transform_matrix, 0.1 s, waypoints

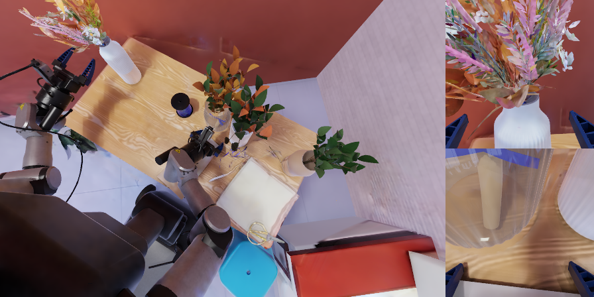R 465 -69 12, 71 -12 -70, -16 -99 1, 101. L 456 490 257, 99 -5 12, -5 -100 0, 95. Camera 290 -219 850, 18 10 -98, 48 -88 0
right matrix: 0.690 -0.155 0.707 0.465 -0.104 -0.988 -0.116 -0.069 0.717 0.006 -0.698 0.012; gripper: 0.101
left matrix: -0.122 -0.051 0.991 0.456 0.007 -0.999 -0.051 0.490 0.993 0.000 0.122 0.257; gripper: 0.095

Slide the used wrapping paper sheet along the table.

right matrix: 0.691 -0.138 0.709 0.465 -0.097 -0.990 -0.099 -0.068 0.716 0.000 -0.698 0.009; gripper: 0.102
left matrix: -0.121 -0.052 0.991 0.456 0.005 -0.999 -0.051 0.490 0.993 -0.001 0.121 0.257; gripper: 0.096
